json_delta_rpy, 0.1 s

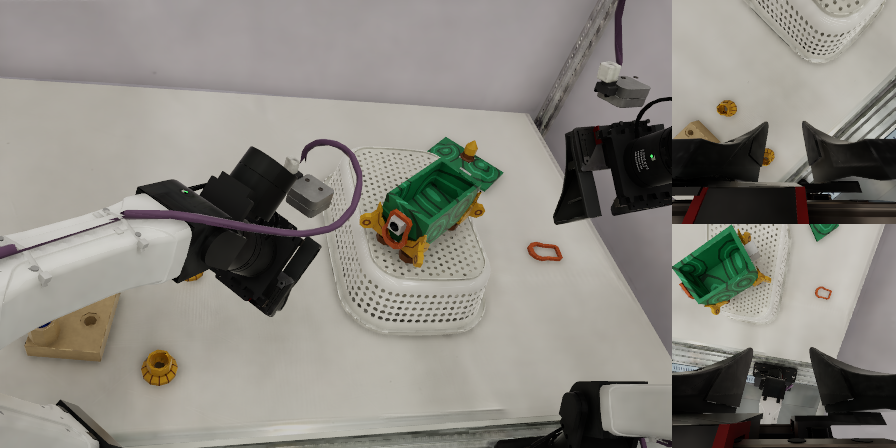R 219 -300 267, 56 11 -82, 18 -98 0, 90. L 211 92 120, 44 -48 -76, -72 -69 1, 55. Camera -249 190 731, 66 -24 -71, -15 -97 19

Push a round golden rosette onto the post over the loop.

{"left": {"position": {"x": -1.6, "y": 19.8, "z": -4.6}, "rotation": {"roll": 6.3, "pitch": 5.2, "yaw": 0.9}, "grip": 0.66}}
